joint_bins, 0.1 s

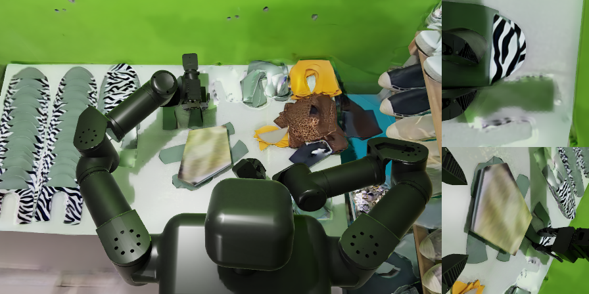R joints -74 -46 107 -149 -94 18 -69, 273 18 91, 56 47 -68, 68 -74 5, 94. L joints -75 34 -82 -76 145 40 73, 529 146 13, 17 2 -98, 10 -100 0, 38. Camera -24 45 1207, 32 1 -95, 1 -100 0

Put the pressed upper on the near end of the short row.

128 128 128 128 128 128 128 255 127 129 129 126 131 128 131 65
